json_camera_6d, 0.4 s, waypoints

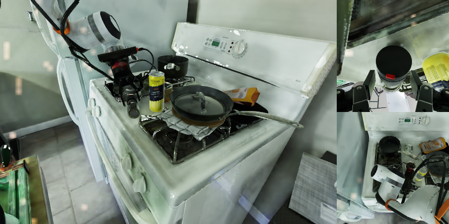R -142 -39 640, 33 94 -10, 94 -31 16, 56. Camera 341, 4 -85 -53
{"arm": {"position": [-0.142, -0.039, 0.640], "rotation": [-0.114, 0.150, 0.982, 0.936, -0.315, 0.157], "gripper": 0.056}}

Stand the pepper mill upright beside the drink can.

{"arm": {"position": [-0.143, -0.041, 0.647], "rotation": [-0.100, 0.204, 0.974, 0.941, -0.299, 0.160], "gripper": 0.052}}
